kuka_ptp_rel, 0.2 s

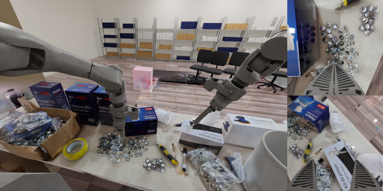R joints 3 -82 -80 -119 80 -76 14, 246 -292 223, 26 22 -94, 64 -77 0, 119. L joints -18 33 123 -102 -56 56 -33, 234 141 75, 1 0 -100, -100 -9 -1, 0. Base. Camera -229 25 635, 86 -1 -51, 0 -100 1

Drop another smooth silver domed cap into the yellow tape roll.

L: PTP_REL {A1 1.70, A2 -4.34, A3 -2.49, A4 2.53, A5 1.86, A6 0.34, A7 -2.60}
